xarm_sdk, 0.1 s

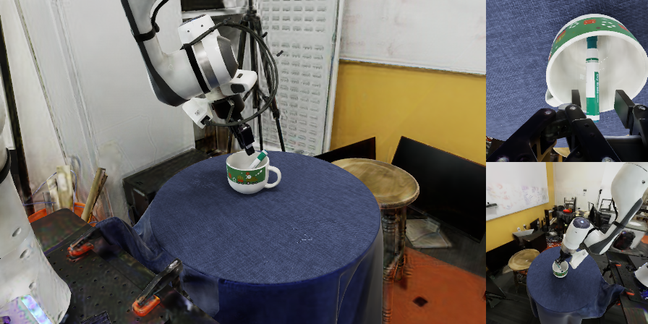R 590 32 129, 30 -16 -94, 48 88 0, 41. Camera -44 -475 501, 69 57 -46, 62 -78 -3
arm.set_servo_cartesian([589.5, 31.9, 129.3, 179.9, 19.9, 151.5])
arm.set_gripper_position(390)

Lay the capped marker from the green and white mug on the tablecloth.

arm.set_servo_cartesian([599.7, 30.9, 99.8, 179.8, 20.0, 151.6])
arm.set_gripper_position(385)
